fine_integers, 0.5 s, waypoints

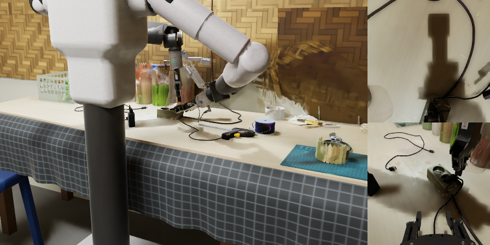R 394 -80 64, 41 78 -47, 89 -46 0, 46. L 511 -9 89, 5 -7 -100, -92 -39 -2, 19. Camera -920 -738 408, 87 43 -26, 44 -90 0
39435,-8020,6431,-19811,-12016,-11853,4596,51054,-875,8872,25957,-17115,1205,1914

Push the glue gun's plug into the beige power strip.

39438,-8029,6417,-19823,-12008,-11867,4747,51035,-1120,6185,25837,-16967,938,1900
